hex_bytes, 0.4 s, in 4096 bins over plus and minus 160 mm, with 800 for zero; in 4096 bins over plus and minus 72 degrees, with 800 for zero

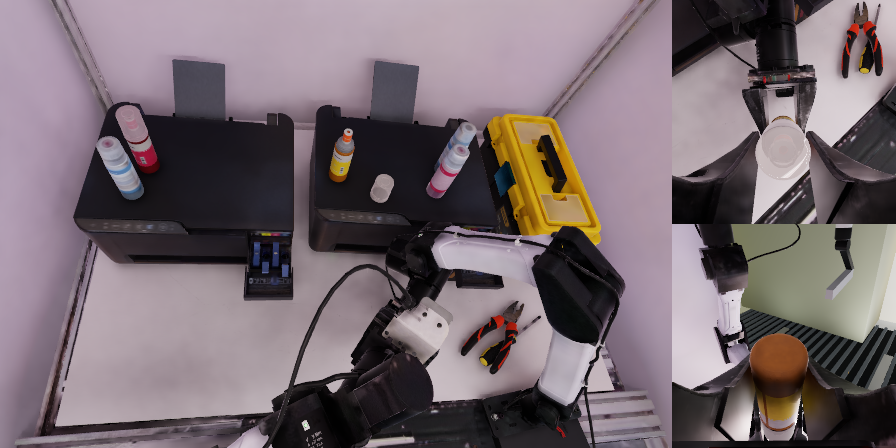R 190 677 144, -51 29 -81, 83 -7 -55, 35. L 180 582 140, 56 45 69, 79 -6 -61, 37. Camera 821, 13 86 50, 99 -15 0

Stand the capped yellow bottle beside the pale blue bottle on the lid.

7F680A80C7F77FC816FFF8777F9780800800800FFF
